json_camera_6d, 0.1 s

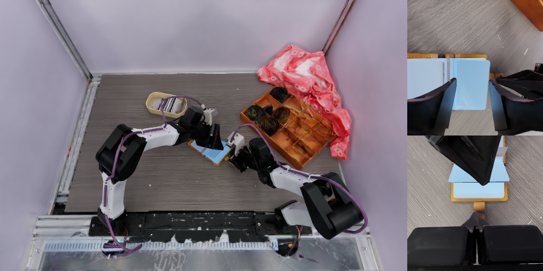R 111 99 1014, -65 -16 74, 62 -68 39, 0. L 54 41 1042, 74 14 66, 64 13 -75, 56. Camera 966, -2 -49 -87
{"right": {"position": [0.111, 0.099, 1.014], "rotation": [-0.447, -0.714, -0.540, 0.616, -0.683, 0.392], "gripper": 0.000}, "left": {"position": [0.054, 0.041, 1.042], "rotation": [0.194, -0.981, -0.010, 0.643, 0.134, -0.754], "gripper": 0.056}}

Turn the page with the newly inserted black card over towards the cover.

{"right": {"position": [0.109, 0.088, 1.012], "rotation": [-0.436, -0.709, -0.554, 0.634, -0.679, 0.370], "gripper": 0.000}, "left": {"position": [0.054, 0.030, 1.040], "rotation": [0.120, -0.992, 0.040, 0.585, 0.038, -0.810], "gripper": 0.053}}
